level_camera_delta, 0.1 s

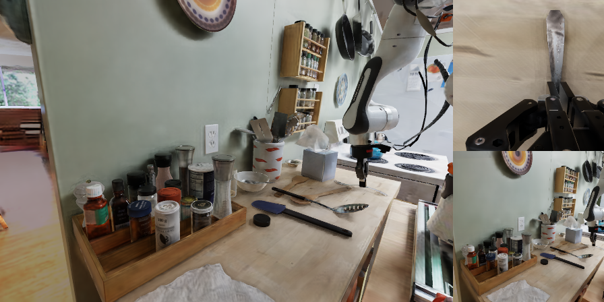R 589 305 811, 13 98 -13, -69 0 -72, 9. Camera 331, 1 22 98, 100 -4 0

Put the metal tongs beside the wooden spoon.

R497501503501499501494
